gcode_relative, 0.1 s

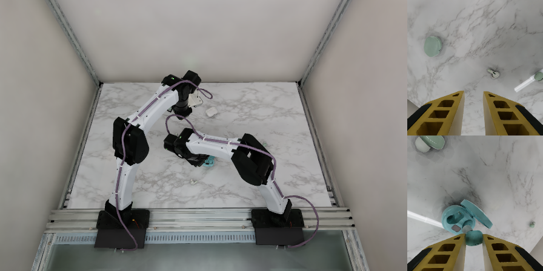R 252 -23 68, 32 -35 -88, 61 -64 48, 19. L 422 89 153, 28 11 -95, -79 -53 -30, 21. Camera -167 -6 951, 51 -1 -86, -1 -100 1

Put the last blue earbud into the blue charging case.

T1 G91 G1 X-0.1 Y0.1 Z-2.4 A0.0 B0.0 C0.0 S15.0
T2 G91 G1 X0.0 Y0.0 Z0.0 A0.0 B0.0 C0.0 S20.0
